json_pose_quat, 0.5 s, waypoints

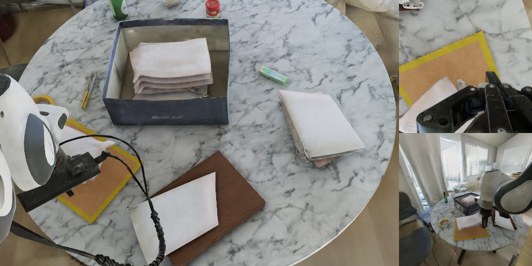R 355 179 92, -1 0 -100, -56 83 0, 1. Camera -10 -192 869, 55 10 -83, 5 -99 -9
{"arm": {"position": [0.355, 0.179, 0.092], "rotation": [0.003, 0.291, -0.957, -0.001], "gripper": 0.001}}

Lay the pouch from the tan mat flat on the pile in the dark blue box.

{"arm": {"position": [0.373, 0.163, 0.151], "rotation": [0.001, 0.306, -0.952, -0.003], "gripper": 0.000}}
